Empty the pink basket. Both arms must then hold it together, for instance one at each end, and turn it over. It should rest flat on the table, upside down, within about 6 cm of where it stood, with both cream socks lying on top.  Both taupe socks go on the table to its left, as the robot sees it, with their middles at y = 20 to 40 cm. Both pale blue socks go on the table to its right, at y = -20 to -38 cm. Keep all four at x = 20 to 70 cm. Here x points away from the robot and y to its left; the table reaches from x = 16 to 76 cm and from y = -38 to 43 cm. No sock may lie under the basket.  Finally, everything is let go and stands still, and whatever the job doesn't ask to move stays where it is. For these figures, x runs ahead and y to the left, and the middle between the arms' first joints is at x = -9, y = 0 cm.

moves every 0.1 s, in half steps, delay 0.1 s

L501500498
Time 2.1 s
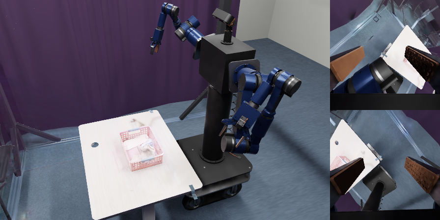C534 R478689708475596492537517591076 L562687462452585481421467552076

L501496492500498500500
L502492482497492501500
L503486473497490501500
L503482467497488501500
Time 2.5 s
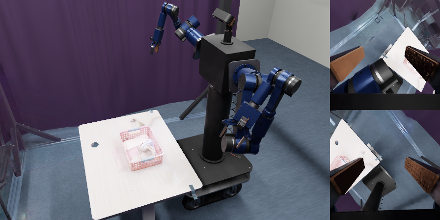C534 R478689708475596493537517591076 L562686460452585479419467549076

L504478459496484501500
L505474455496482501500
L507470449494480500500
L508466446493478502500
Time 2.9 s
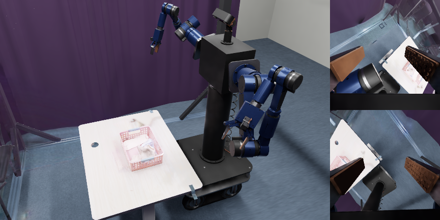C534 R478689708475596492537517591076 L563681451454584470414467538076

L505458444492476504500
L499450442492476506500
L498446444492476506500
L491440446491476507500
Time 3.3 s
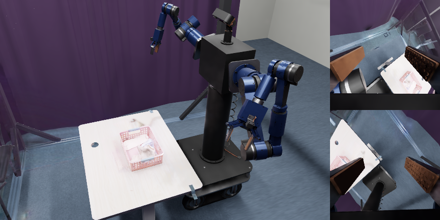C534 R478689708475596492537517591076 L563672438458580457409464523076

L486436449490478509500
L478432454490478511500
L470430460490478511500
L461430467492482510500
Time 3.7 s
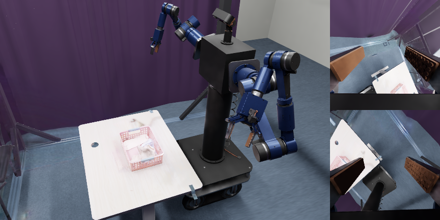C534 R478689708475596492537517591076 L559658427460573444410457508076

L449430476494484513500
L438434485494484513500
L425440495495488513500
L417450507497490514500
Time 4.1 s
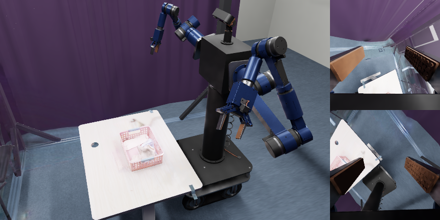C534 R478689708475596492537517591076 L546644422460566436415447498076

L406458516499492515500
L397472528502494513500
L391486538504494512500
L386504549507496511500
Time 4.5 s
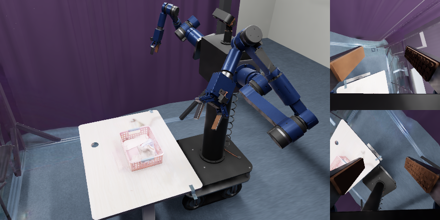C534 R478689708475596492537517591076 L525636427457562434423437491076

L382520559511498510500
L385538568516498510500
L386556579518496508500
L389572586519496507500
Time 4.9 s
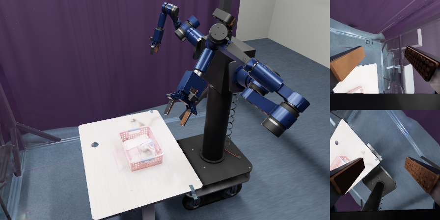C534 R478689708475596492537517591076 L499642440452564440431430481076

L397588595521498505500
L408602601525496502500
L418612607525494500500
L431620614527494501500
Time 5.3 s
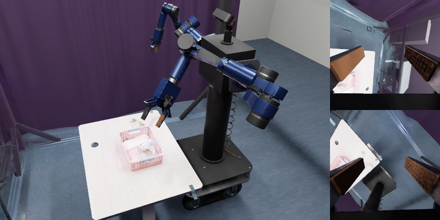C534 R478689708475596492537517591076 L478661460451572450435432465076

L446626613528492499500
L457632616529490495500
L472634617530490493500
L485632616530488493500
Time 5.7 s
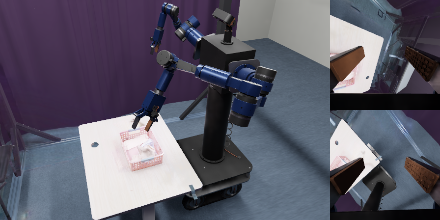C534 R478689708475596492537517591076 L466689484454582465439442445076

L496628615528486493500
L505622614527488490500
L512614610527488490500
L520604602524486491500
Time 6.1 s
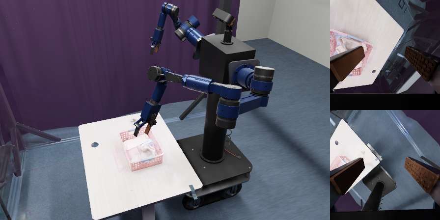C534 R478689708475596492537517591076 L465716509462590480444460428076

L527594594520486490500
L529584588518488489500
L527572579518488489500
L529562569516490491500
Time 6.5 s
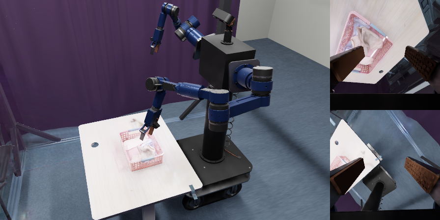C534 R478689708475596492537517591076 L470735528470595491451477416076

L525550557511492493500
L520538545508494494500
L516524533508496496500
L510512520
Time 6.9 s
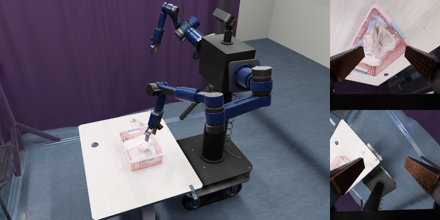C534 R478689708475596492537517591076 L475745539475597498455486412076

L503504510
hold
hold
hold
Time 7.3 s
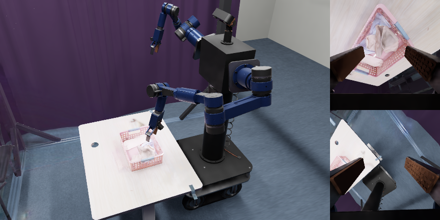C534 R478689708475596492537517591076 L476747541475597499456488411076

hold
hold
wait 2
L498500499500498500460
L500500500500498500460
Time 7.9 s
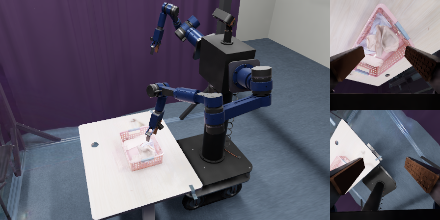C534 R478689708475596492537517591076 L476747541475597499456488411071

L500500500500500500468
L500500500500500500487
hold
hold
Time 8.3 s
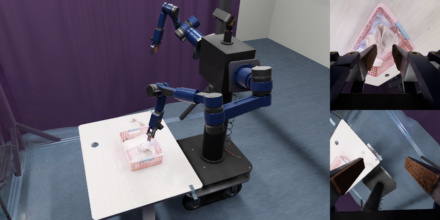C534 R478689708475596492537517591076 L476747541475597499456488411032

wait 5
L493530502
L479598505
L484650509501498498500
L500626511
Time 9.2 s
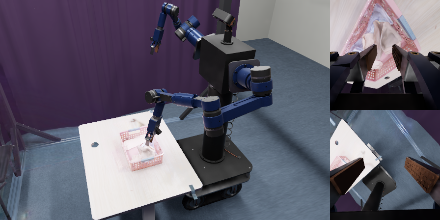C534 R478689708475596492537517591076 L473760542475597499457488411032

L508558507
L503512503
hold
hold
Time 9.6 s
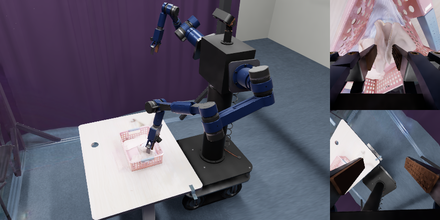C534 R478689708475596492537517591076 L474772543476597499457489410032

hold
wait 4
L501500498500500500468
L500500500500500500468
L500500500500500500480
